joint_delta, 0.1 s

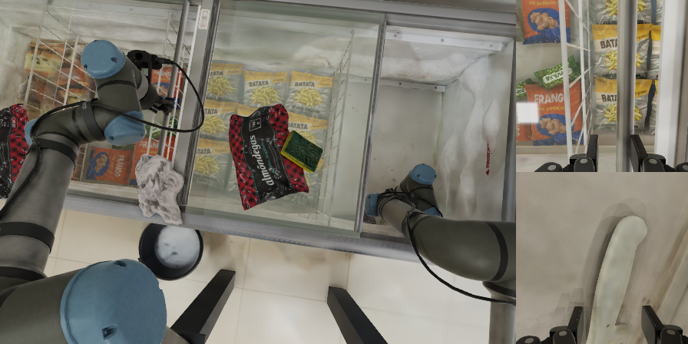R joints -84 -173 -85 -39 93 73, 480 -377 34, -46 -2 -89, -82 -37 43, 54. L joints -67 -128 -86 -57 91 23, 679 452 489, 0 0 -100, 0 -100 0, 31. Camera 462 83 1343, 9 7 -99, 14 -99 -6

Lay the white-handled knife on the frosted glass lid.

R500496502501500500499 L503497501500500502499
